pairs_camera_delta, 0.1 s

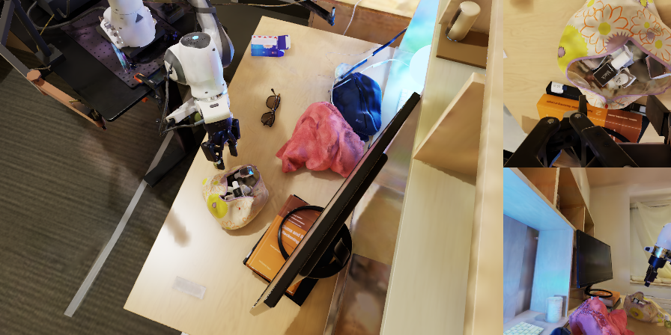R -67 -21 1071, 17 78 60, 52 -59 62, 60. Camera 1138, -1 -45 -89

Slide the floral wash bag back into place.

position x=-9 y=-38 z=+7 rotation rx=+7.1 ry=+8.9 rz=+7.7 grip=+1
